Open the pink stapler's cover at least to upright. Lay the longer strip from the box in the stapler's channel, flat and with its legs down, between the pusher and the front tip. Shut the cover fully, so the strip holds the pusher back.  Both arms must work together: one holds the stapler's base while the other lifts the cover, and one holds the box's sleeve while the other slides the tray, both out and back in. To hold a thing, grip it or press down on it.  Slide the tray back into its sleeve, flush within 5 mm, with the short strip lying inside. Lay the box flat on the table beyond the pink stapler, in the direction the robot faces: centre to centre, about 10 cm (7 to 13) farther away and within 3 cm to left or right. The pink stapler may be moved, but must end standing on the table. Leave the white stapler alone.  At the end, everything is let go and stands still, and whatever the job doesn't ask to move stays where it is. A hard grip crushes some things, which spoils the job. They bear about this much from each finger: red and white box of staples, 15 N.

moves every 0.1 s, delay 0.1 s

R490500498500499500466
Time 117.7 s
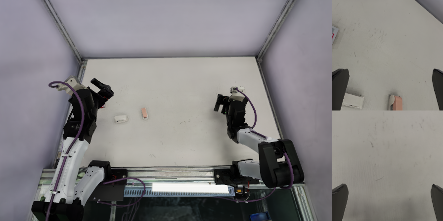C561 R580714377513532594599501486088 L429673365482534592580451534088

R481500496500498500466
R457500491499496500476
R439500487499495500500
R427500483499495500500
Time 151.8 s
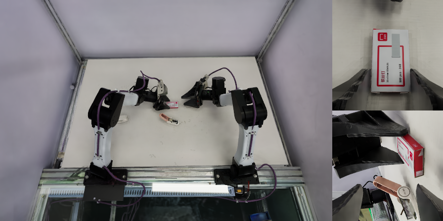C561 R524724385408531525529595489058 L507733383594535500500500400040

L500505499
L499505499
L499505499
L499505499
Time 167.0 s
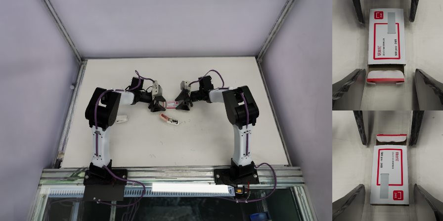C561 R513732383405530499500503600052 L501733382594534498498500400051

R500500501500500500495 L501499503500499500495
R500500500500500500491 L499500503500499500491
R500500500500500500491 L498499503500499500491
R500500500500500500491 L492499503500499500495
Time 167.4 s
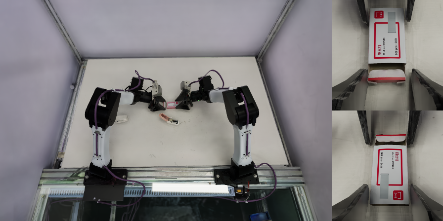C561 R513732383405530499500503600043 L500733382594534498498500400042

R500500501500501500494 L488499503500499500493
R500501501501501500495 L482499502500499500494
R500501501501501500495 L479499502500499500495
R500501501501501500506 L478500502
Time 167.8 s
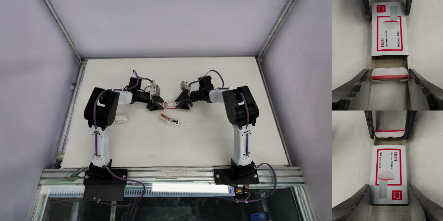C561 R513732383405530499500503600040 L497733382594534498498500400037

L479500502500499501506
L483500502
L487500502
L492499502
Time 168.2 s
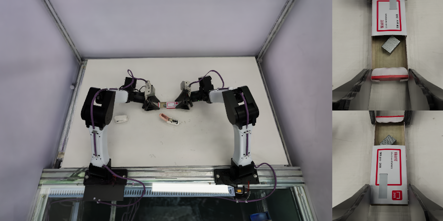C561 R513732383404529499500503600040 L492733382594533498498500400037

L495499503
L497499503
L498499503
L498499503
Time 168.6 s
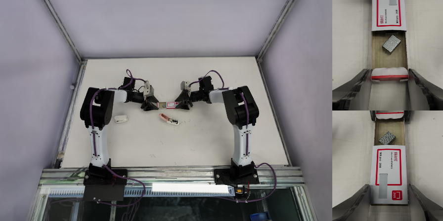C561 R513732383404529499500503600040 L491733382594533498498500400037

L498499503
L498499503
L498499503
L498499503
L498499503
L498499503
L499499503
L498499503
L498499503
L497499503
L495499503
L493499503
L493500503
L494499503
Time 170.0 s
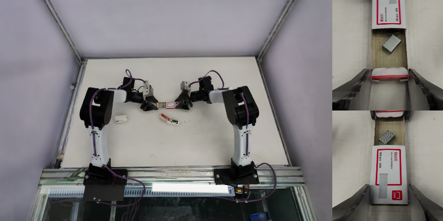C561 R513732383404529500500503600040 L490733382594533498498500400037

L496499504
L497499504
L498499504
L498499504
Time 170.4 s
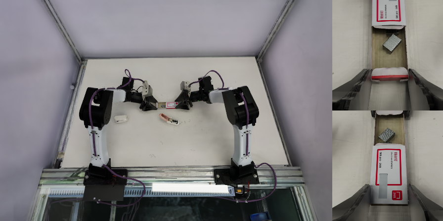C561 R513732383404530500500503600040 L489733382594533498498500400037

L498499504
L498499504
L498499504
L498499504
L498499504
L498499504
L498499504
L498499504
L498499504
R500500500500499500520 L498499504500499501520
R500499500500499500520 L498499504500499501520
R500499499500499501516 L499499504500499501516
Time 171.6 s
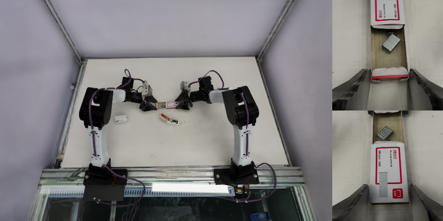C561 R514733383405531501502502600051 L489733381594533497497499400047

R498495498500497503500 L499500508502498502500
R497495497499497503500 L499500509502498502500
R497495497499497503500 L499500509502497502500
R497495497499497503500 L499500509501497502500
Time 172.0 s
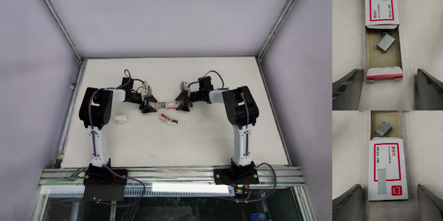C561 R514733383405532502502502600059 L489733381595532496496498400055

R497491498499498503500 L495498509501497502500
R497488499 L491497509501497502500
R497480501501500501500 L482492509501497502500
R496473502501501500500 L474487508500497502500
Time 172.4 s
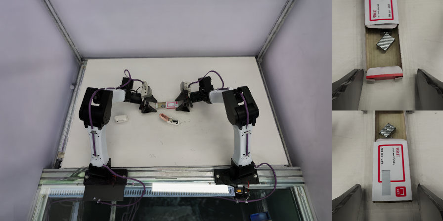C561 R514733382405532500501504600059 L488733381595532496496499400055

R488471503501510493500 L473483508500497502500
R481472505501518486500 L478479507501498502500
R470484505498530476500 L488480507503499501500
R465499504494540468500 L496480509505500500500
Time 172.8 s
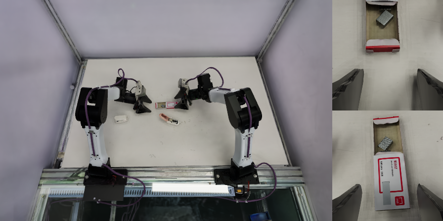C561 R510726382408538506508503600059 L480733380594534497499495400055

R468512506489547465500 L501481511506500499500
R475518510485552464500 L503481513506500499500
R488511518488547470500 L503481514506499499500
R499514519489541476500 L503481514506499498500
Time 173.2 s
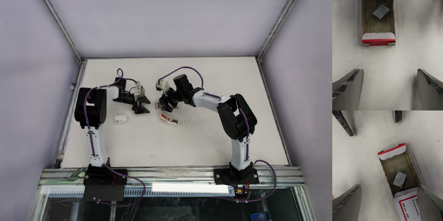C561 R494724380428564527537503593059 L479733379593536496498495400056

R514523511491530482500 L503481514506499498500
R519524506493521487500 L504482513506500497500
R515517505497514492500 L505482512507501496500
R508509507500510496500 L505483509506501496500
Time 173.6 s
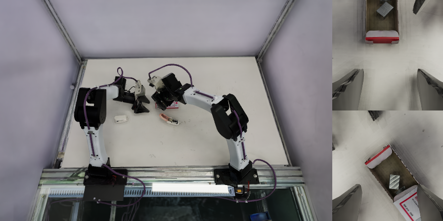C561 R494727382447577536559503581059 L478733381592538498500494400056

R503506508501507497500 L505486505505501496500
R502505508501506498500 L504490503504502496500
R500505507501504499500 L504494502503502496500
R499503505501503500500 L504497500501502496500
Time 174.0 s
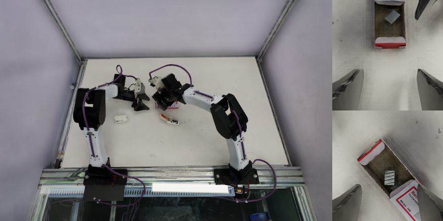C561 R496728382451579537563502578059 L478729383593538500501498400056

R498499504 L503499499501501497500
R497496503 L502501498
R496496503 L501502498
R496496502 L501504497
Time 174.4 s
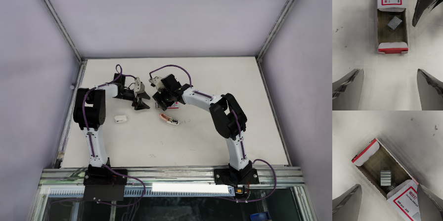C561 R497730383453580538565502576059 L479728383594535500500500400056

R496497501 L500505496
R498498500 L500505496
L499505495
L500505496
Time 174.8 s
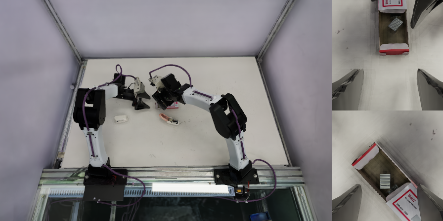C561 R496729384452578539565501576059 L479728383594534500499500400056

L500503498
hold
hold
R500500499500499499460
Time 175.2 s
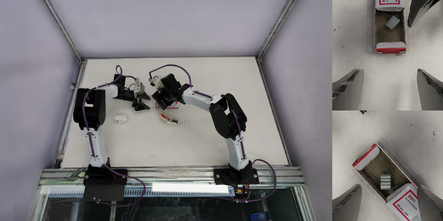C561 R496729384452578540565501576059 L479728383594534499499500400056

R501500499500499499460
R501500499500499499470
hold
hold
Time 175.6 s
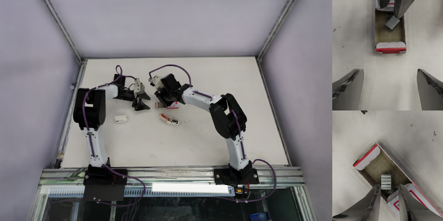C561 R496729384452578539565501576020 L479728383594534499499500400056

hold
hold
R500501500
hold
R499502500
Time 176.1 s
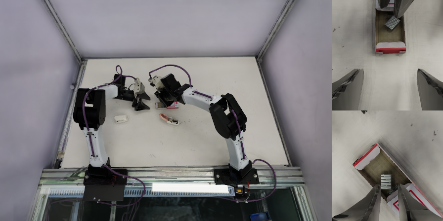C561 R496729384452578539564501577019 L479728383594534499500499400056

R497504500499500501500
R496505500
R495507500498500501500
R494508500497499501500
R494509500497499502500
R495510499496499501500
R496510498496500501500
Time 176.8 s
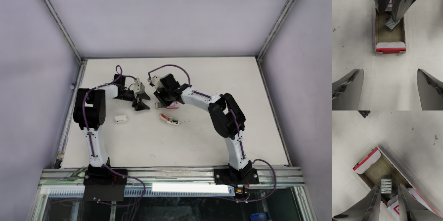C561 R495730384452578539564501577019 L479728383594534499500499400056

R496511499496500501500
R497511498496500501500
R498510498497500500500
R498509498
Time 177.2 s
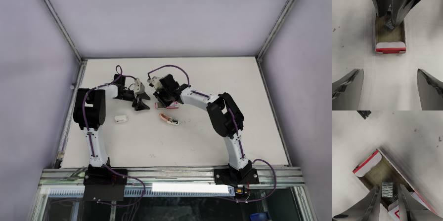C561 R494732384452579537564502577019 L479728383594534499500499400056

R498506498
R498506498
R498505499
R498505499
R498505499
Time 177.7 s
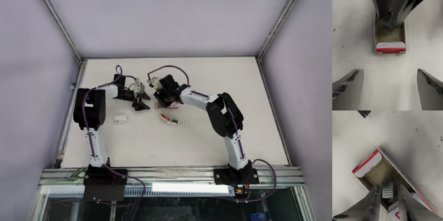C561 R494732384452579537564502577019 L479728383594534499500499400056

R499503499
R499501499
hold
hold
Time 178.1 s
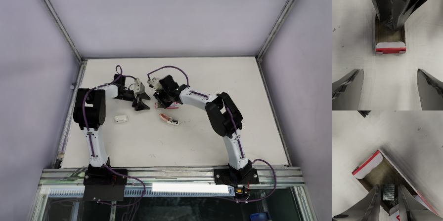C561 R494734384452580536564504577019 L479728383594535499500499400056

hold
hold
R500499500500500500495
R500499500500500500495
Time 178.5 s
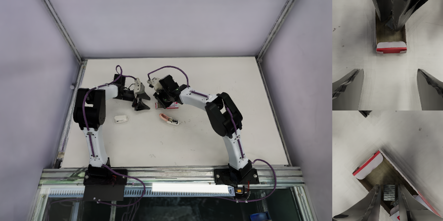C561 R494734384452580536564504577019 L479729383594535499500499400056

R500499500500500500491
R500499500500500500493
R500500500500500500494
hold
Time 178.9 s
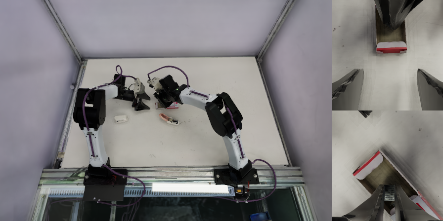C561 R494733384452580536564504577012 L479729383594535499500499400056

hold
hold
R500500500500500500505
hold
hold
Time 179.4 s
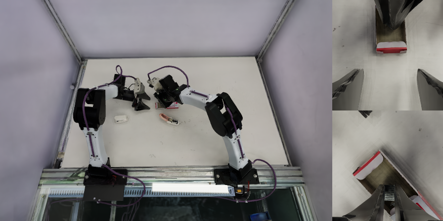C561 R494733384451580536564504577011 L479729383594535499500499400056

hold
R500499500
R500498500
R500494500501500501500
R500491500
R500487500502500502500
R500482499502500503500
R500481499502500503500
R500479499503500503500
R501480500503500503500
R501480500503500503500
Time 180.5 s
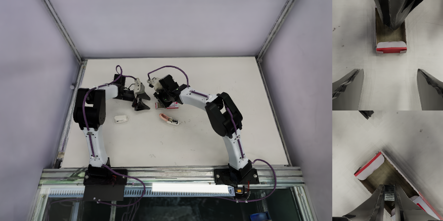C561 R493733384451580536564505577011 L479729383594535499500499400056

R501481500503500503500
R501483500503500502500
R502483500503500502500
R502483500503500502500
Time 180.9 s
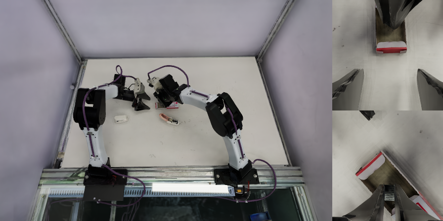C561 R493732384450579536563505577011 L479729383594535499500499400056

R502485500
R502492499
R503502498
R504510497
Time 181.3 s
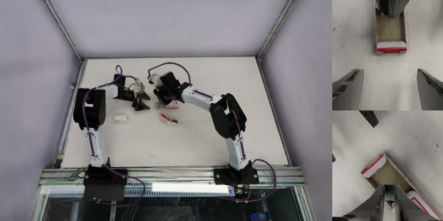C561 R493726384448576539563504577011 L479729383594535499500499400056

R503510498
R501506500
R500503502
R500503502
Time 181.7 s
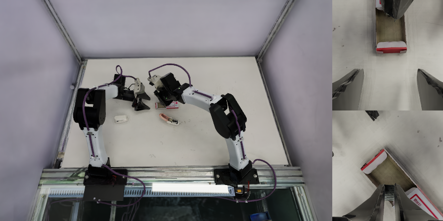C561 R493727383449577538563504577011 L479729383594535499500499400056

R499503502
R500502502
R500502502
R500502502
R499502501
R499502501
R499502501
R500502501
hold
hold
R499499502
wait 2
R499498501
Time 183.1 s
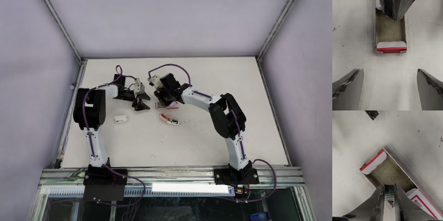C561 R494728383449578537563504577011 L479729383594535499500499400056

R499497501
R499497501
R500494501
R500491500
R506488493500497500500
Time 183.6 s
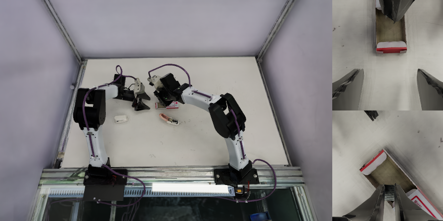C561 R493728384449577538563504577011 L479729383594535499500499400056

R512486485499494499500
R523487470499489499500
R533488456498484498500
R541490447498480498500
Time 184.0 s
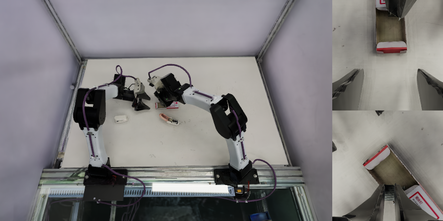C561 R497727378448578533558504582011 L479729383594535499500499400056

R541491448499478499500
R540496448498478499500
R539500446498478498500
R532501454497481498500
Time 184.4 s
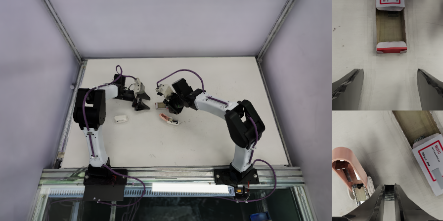C561 R506725367443578525544503590011 L479729383594535499500499400056

R526501461497484498500
R516500473497489499500
R512502479497493499500
R510503482496496499500
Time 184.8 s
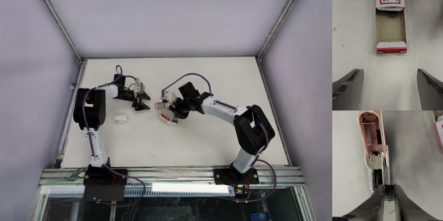C561 R512724360441579519532502595011 L479729383594535499500499400056

R509503484496497500500
R509502484496498500500
R509502485496498500500
R508500488496499500500
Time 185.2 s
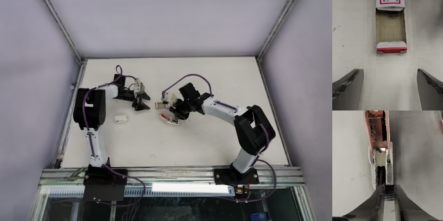C561 R513725358441579516530502595011 L479729383594535499500499400056

R504499493
R502501496
R501503497
R501502498
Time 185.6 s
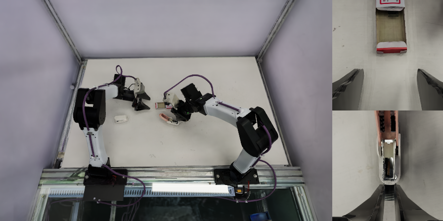C561 R514724356441579514529505595011 L479729383594535499500499400056

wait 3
R497500502
R495500502
R490500504
R485500505
R483502507
R480504508501500500500
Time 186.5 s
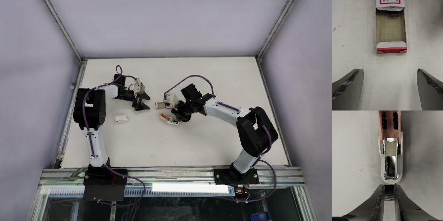C561 R514725356441580513529506596011 L479729383594535499500499400056

R482505508
R485505509
R488502511
R488500511503501501500
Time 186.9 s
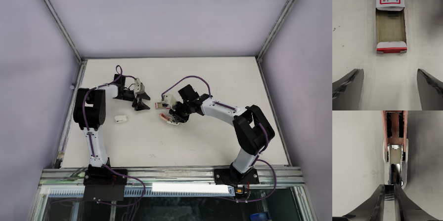C561 R512726355441580511528507596011 L479729383594535499500499400056

R489499511503501500500
R489499510
R489499510
R490500509
